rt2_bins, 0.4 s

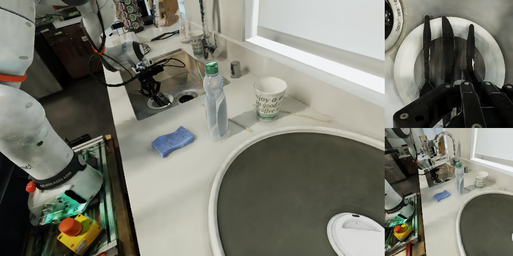R 366 437 -138, 3 -20 -98, -99 -17 0, 8. Camera 283 -482 415, 20 71 -67, 89 -41 -18

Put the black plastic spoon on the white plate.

0 127 128 127 128 128 128 255
